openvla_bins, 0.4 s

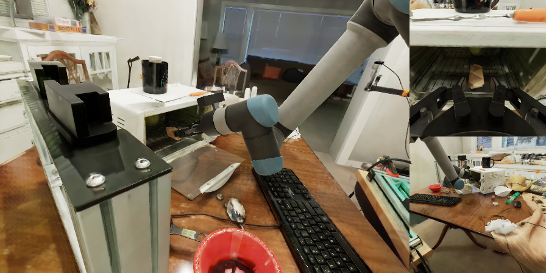R -66 -19 651, -73 15 67, 62 -28 73, 52. Camera 378, 11 -89 -44

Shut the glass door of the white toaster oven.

132 124 123 128 128 128 157
